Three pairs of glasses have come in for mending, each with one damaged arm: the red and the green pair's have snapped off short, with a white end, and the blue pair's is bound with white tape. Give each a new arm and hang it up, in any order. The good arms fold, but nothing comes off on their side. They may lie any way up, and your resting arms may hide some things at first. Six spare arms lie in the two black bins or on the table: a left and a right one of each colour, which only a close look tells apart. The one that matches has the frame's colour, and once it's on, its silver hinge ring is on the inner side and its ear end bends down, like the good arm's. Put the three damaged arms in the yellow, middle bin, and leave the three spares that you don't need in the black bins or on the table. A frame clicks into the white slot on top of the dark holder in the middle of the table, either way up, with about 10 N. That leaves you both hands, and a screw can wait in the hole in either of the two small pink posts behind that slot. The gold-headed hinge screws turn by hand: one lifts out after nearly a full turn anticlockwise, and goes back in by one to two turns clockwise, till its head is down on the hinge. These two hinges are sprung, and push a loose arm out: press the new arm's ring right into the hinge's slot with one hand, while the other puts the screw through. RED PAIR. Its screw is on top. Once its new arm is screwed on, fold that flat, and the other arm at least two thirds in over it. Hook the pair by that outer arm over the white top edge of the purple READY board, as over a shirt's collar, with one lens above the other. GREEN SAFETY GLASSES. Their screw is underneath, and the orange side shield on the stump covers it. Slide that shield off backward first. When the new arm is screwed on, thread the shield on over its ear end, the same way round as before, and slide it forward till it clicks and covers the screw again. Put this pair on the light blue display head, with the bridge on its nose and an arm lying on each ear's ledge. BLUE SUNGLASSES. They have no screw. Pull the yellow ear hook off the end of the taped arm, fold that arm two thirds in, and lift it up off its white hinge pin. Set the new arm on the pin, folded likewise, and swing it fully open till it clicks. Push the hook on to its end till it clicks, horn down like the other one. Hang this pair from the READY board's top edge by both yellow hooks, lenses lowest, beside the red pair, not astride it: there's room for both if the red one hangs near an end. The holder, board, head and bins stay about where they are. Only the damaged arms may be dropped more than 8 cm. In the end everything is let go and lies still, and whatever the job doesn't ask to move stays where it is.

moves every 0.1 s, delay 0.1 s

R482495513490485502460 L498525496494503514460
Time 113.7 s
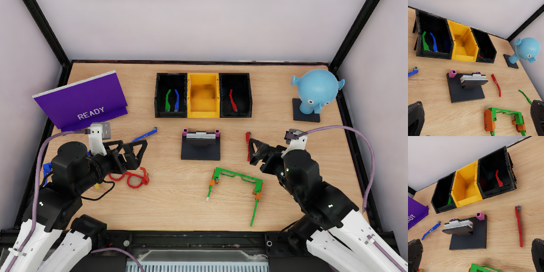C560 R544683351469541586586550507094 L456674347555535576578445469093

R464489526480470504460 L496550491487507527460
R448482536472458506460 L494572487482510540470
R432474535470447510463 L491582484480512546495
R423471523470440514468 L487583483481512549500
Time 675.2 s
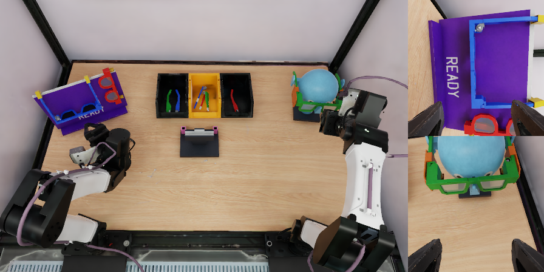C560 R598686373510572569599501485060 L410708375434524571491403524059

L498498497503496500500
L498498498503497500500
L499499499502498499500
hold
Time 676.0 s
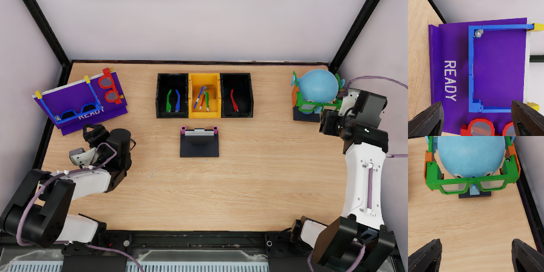C560 R598686373510572569599501485060 L409707374431522569490403521059

hold
hold
hold
hold
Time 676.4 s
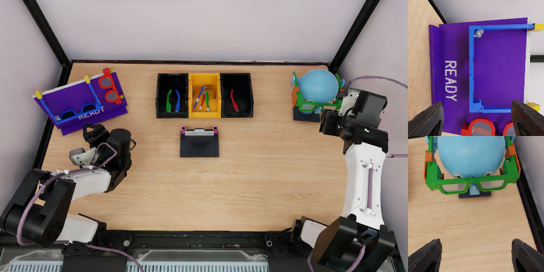C560 R598686373510572569599501485060 L409707374431522569490403521059

hold
hold
hold
hold
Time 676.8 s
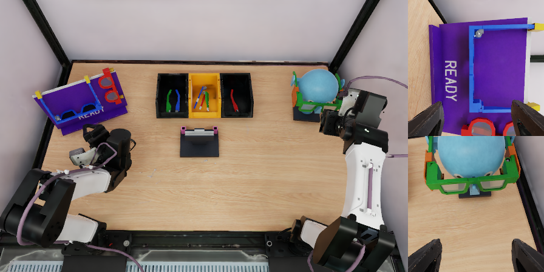C560 R598686373510572569599501485060 L409707374431522569490403521059

hold
hold
hold
hold
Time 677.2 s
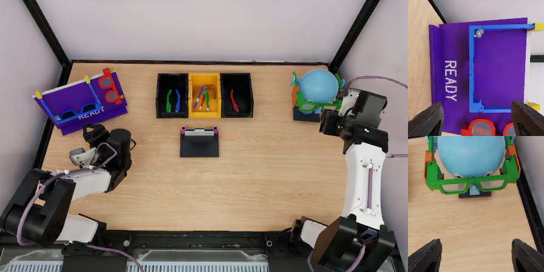C560 R598686373510572569599501485060 L409707374431522569490403521059

done
